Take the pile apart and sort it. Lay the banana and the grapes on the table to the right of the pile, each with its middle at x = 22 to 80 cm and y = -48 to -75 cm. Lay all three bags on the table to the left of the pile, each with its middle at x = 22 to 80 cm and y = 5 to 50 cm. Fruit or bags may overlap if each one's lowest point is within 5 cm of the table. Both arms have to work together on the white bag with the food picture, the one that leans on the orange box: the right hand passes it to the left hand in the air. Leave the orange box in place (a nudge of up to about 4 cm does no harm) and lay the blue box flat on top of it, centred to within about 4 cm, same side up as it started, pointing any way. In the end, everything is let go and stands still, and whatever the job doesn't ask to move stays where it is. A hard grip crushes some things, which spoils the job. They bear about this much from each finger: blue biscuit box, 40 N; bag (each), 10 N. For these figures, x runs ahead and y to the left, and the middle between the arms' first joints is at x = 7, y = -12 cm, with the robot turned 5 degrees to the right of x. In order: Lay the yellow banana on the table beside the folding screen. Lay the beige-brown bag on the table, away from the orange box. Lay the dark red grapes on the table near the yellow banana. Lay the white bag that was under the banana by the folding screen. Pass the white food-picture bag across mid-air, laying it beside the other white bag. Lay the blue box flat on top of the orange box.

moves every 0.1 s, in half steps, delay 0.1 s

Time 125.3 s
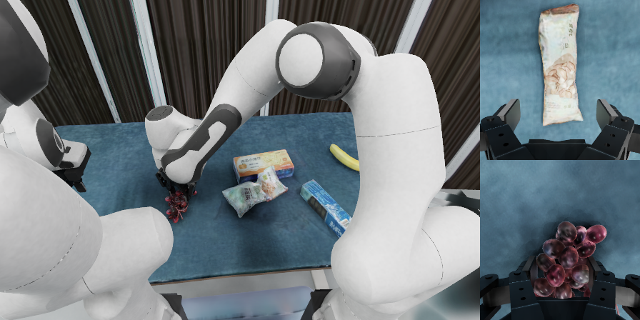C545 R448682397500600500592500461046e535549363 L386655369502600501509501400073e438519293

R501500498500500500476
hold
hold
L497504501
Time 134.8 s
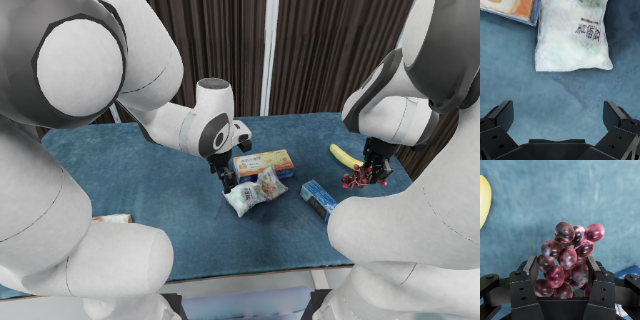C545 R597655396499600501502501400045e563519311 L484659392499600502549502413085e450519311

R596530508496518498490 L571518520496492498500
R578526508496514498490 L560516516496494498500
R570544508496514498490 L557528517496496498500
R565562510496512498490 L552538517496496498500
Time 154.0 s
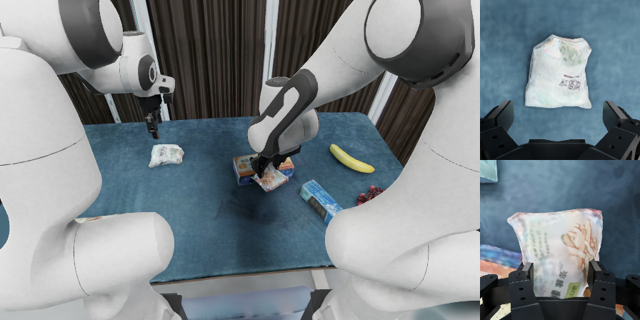C545 R521668411499600500413499451046e561525338 L425654447500600500510500401085e432531345

R511468488
R511472488
R509474487
R509474487
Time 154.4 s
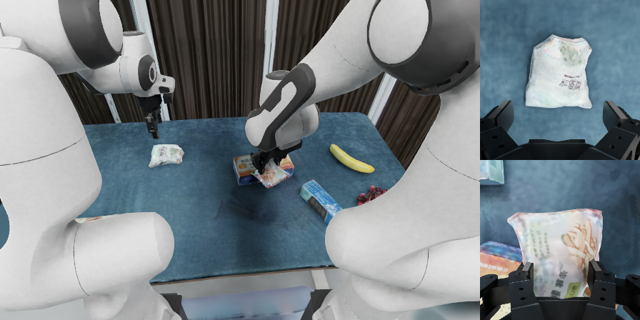C545 R522664411499600500413500450046e560523333 L425654447500600500510500401085e432531345

R508472489
R508476489
R508480489
R508486489
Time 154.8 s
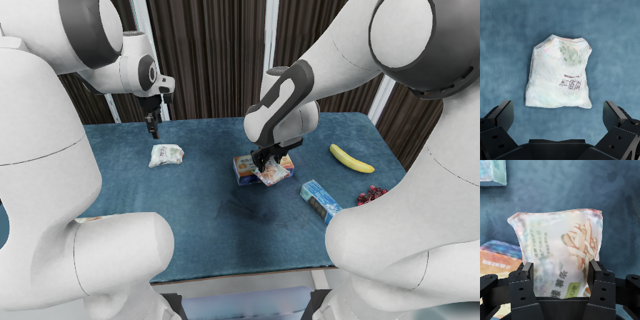C545 R522662411499600500413500450046e559522331 L425654447500600500510500401085e432531345

R508490489
R508492489
R508494489
R507494490
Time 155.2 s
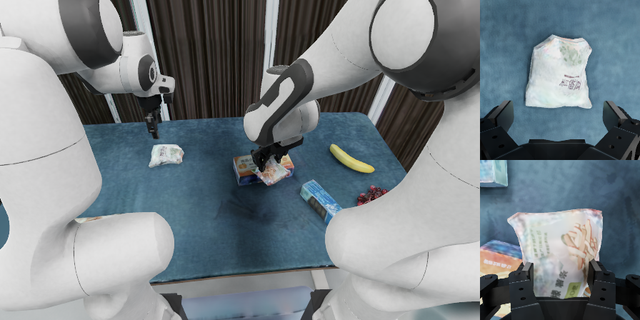C545 R522661410499600500414499450046e559522329 L425654447500600500510500401085e432531345

R506494494
R502496496
hold
hold
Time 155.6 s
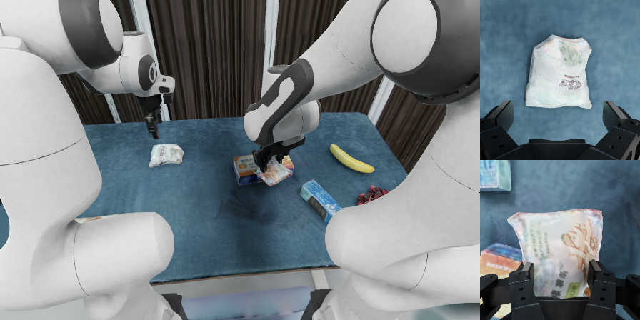C545 R523660409500600500414500449046e558522328 L425654447500600500510500401085e432531345

hold
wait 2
R495498502499502506500 L506496494500500496500
R490492502498504512500 L513492489501500489500
R484482500494506524500 L531482476502498476500
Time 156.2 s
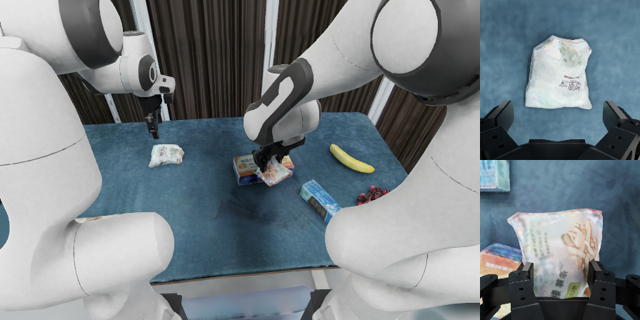C545 R523660409499600499414498450046e558521327 L426654447501600500511500401085e432531345

R480472503494508533500 L545472463503500465500
R478462504492512541500 L555460448503502456500
R478456504490512544500 L556452437503502452500
R475454505489514546500 L560450430504502450500
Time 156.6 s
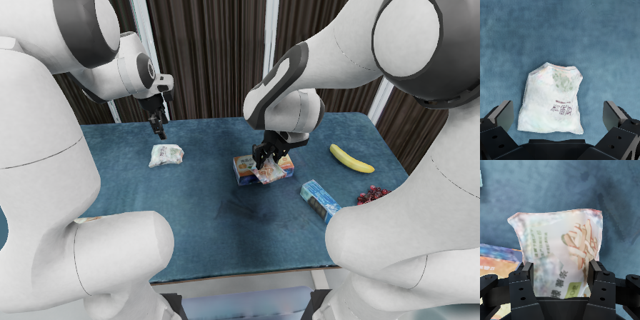C545 R518656408477597495413477456046e558521325 L435651444522597502514499401085e432529341

R473452508488514548500 L561450428504504450500
R472454510488514548500 L563454429504504450500
R472456510487514550500 L565456430504504450500
R472460510487514550500 L566458431504502450500
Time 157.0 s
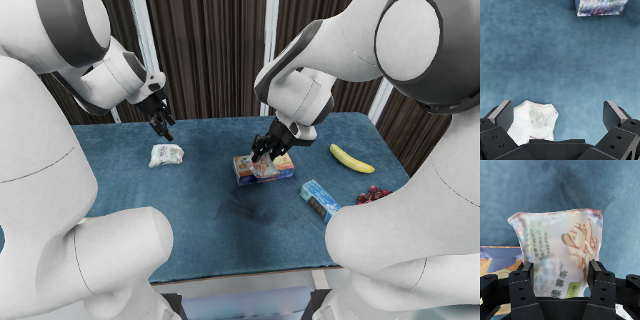C545 R514650407452587492420453464046e558520322 L445646435547588503514496401085e432526335

R472462510487514550500 L567460434505502448500
R472464510487514550500 L567462434507502449500
R472468510486514552500 L566464436508502447500
R472472510484514551500 L568466437508502447500
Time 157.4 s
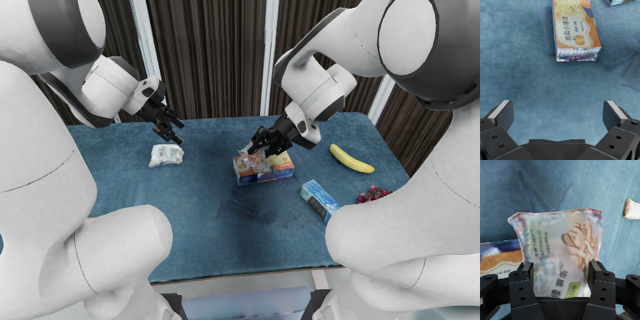C545 R509644407433574492431434472046e560520323 L454642428567574505514494401085e433524331

R474478511483514552500 L568468437508502447500
R474486511483514552500 L567470438508500447500
R474492511482514554500 L566470440508500447500
R475498509481514553500 L564472439509498448500
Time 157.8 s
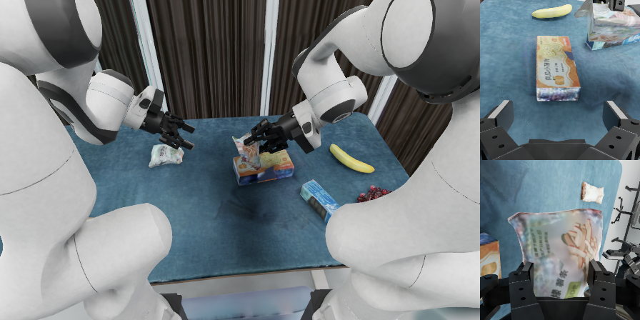C545 R505637408416554494448417480046e562521325 L464639420584554506513491401085e432524330

R474500506480514555500 L565474442510498447500
R477504506481514553500 L562478444509498448500
R479506505481512549500 L555484452509498450500
R485510503484510539500 L544488465507498458500
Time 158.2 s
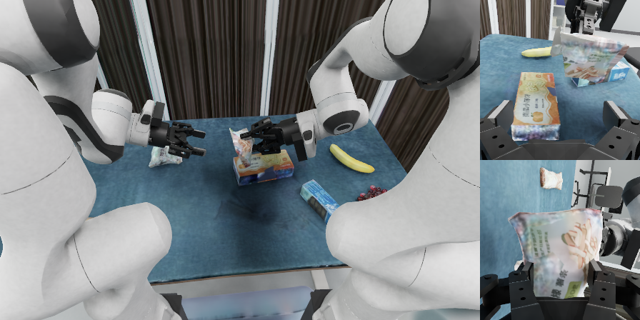C545 R500633408404529498471405488046e566523332 L475637411595532509512490401085e431524331

R486512504485508533500 L536490476506498463500
R489512503487506529500 L530490482508498468500
R492512502489506526500 L525488486508498472500
R494514503488504523500 L522488489507498474500
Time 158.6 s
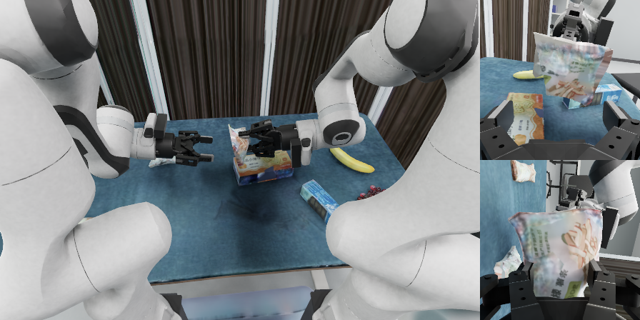C545 R498632408401514502486401493046e569525338 L480636406598516510511489401085e429526334

R496516503490504519500 L519488490508500477500
R499518502490502515500 L514488494508500481500
R499518502490502515500 L514488496507498483500
R496516503490502515500 L514488496508498481500
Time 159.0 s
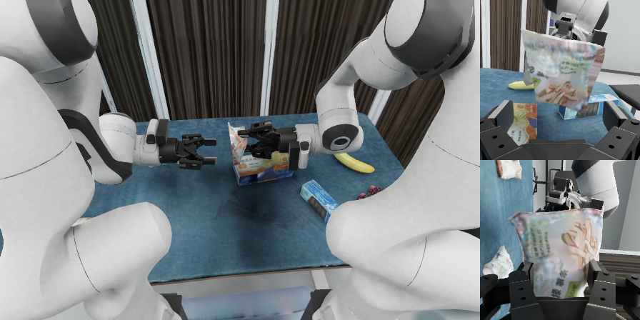C545 R497631408400506503494400496046e571527342 L483636403599509509510488401085e427527337

R496516503491504518500 L515486492506498480500
R497518501491502513500 L512488495507498483500
R500522500493502510500 L507488499505498487500
R502522501492500507500 L504488502506498489500
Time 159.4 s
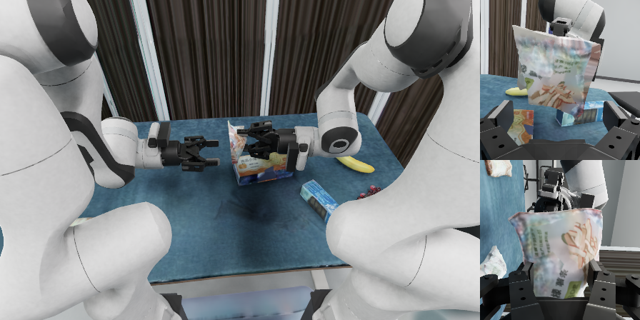C545 R496630408400501505499400497046e572528343 L485636402599504510510488401085e426528339

R502520501493500505500 L501486503507498490500
R502520501493500505500 L501486503507498490500
R502518501493500505500 L501488503506498492500
R502516501495498504500 L501492503504498493500
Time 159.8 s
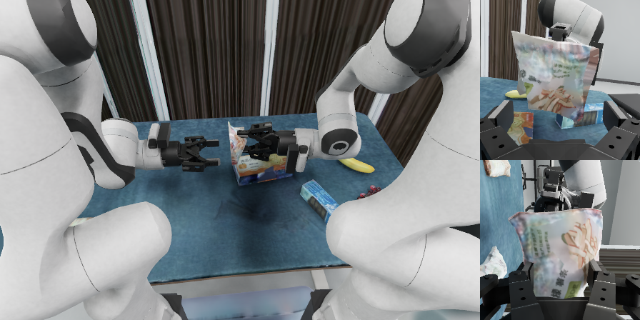C545 R496631408400500505500400498046e573528345 L485635402599502510510489401085e426528339

R501510503 L501496503
R500504504
hold
R498496499
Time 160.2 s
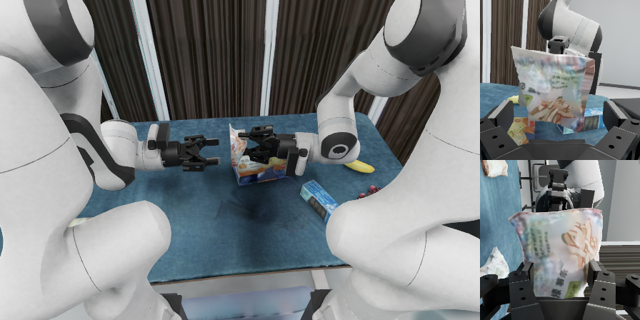C545 R496633409400497506503400501046e574530348 L485635402599500511511490401085e425529339

R498496495
R499498493
R499498493
R498498495
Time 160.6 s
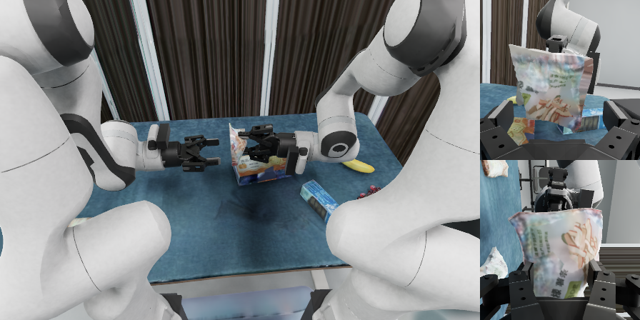C545 R496633409400498505502400500046e574530348 L485635402599499511511490401085e425529340

R499498497
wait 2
L514498503500500500500
L529498504501498498500
L541500504
